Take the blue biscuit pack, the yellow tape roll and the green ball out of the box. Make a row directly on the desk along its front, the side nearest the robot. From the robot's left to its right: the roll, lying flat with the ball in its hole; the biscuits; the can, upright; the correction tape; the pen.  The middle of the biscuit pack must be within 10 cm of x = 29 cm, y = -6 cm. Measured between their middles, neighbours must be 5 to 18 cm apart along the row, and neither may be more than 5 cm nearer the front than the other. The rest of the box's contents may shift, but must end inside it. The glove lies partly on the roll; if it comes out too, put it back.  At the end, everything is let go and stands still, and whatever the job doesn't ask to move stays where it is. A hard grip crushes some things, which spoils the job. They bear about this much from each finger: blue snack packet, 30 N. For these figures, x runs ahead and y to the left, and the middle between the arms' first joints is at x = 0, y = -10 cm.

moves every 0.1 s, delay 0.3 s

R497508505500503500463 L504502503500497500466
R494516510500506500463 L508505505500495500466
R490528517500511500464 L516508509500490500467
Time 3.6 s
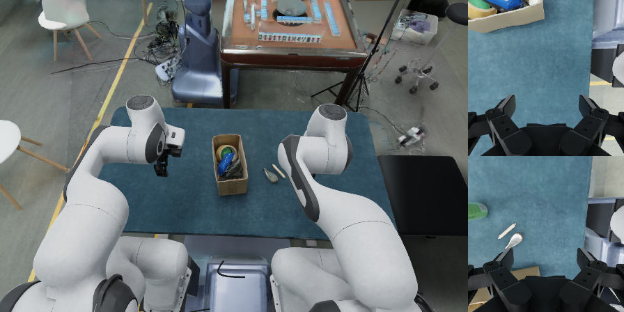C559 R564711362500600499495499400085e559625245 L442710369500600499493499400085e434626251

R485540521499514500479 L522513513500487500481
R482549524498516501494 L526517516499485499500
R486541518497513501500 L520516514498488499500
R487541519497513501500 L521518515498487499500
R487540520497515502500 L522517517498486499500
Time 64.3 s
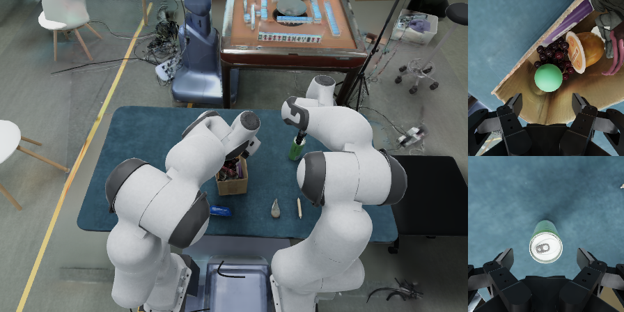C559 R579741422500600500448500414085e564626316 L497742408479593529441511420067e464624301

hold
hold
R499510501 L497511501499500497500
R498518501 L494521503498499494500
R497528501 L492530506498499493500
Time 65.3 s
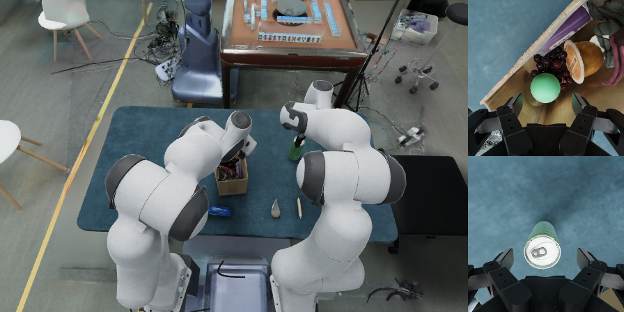C559 R578747421500600500449500414085e564627317 L496749408489597523442513419067e464625304

R499511507 L495528515504500504500
R499509507 L495526515503500503500
R499509507 L494523515503500503500
R499509506 L494520515503500503500
R499509506 L496518516503500503500
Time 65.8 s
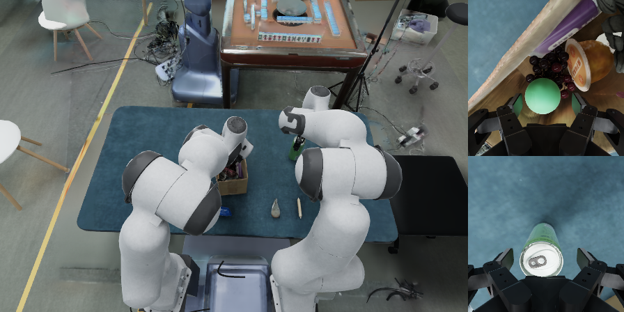C559 R579752421501600500449500414085e564628320 L495758409489597524442513419067e470628308

R499509506 L497517515503500503500
R499509506 L497517515503500503500
R499509506 L497518515503499503500
R499509506 L496517515503499503500
R499506505 L497515515503500503500
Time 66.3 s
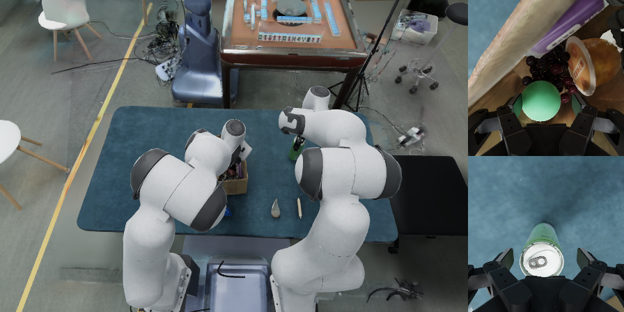C559 R579752421500600500449500414085e564629320 L494762410489597524442513419067e473630310

R499503505 L497513514503500503500
R499499505 L497511512502500503500
R499498506 L497510511502500503500
R499498505 L497510511502500503500
R499499504 L497510511502500503500
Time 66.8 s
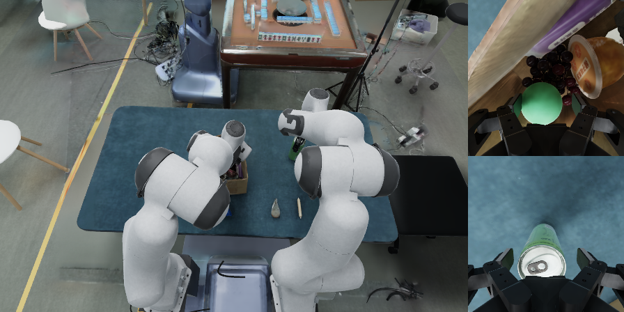C559 R579755421500600500448500414085e564630322 L494764411489596524442513419067e475632312

L497510510502500503500
L497509507502500503500
L497507504
R501500498 L498503502
R501499498
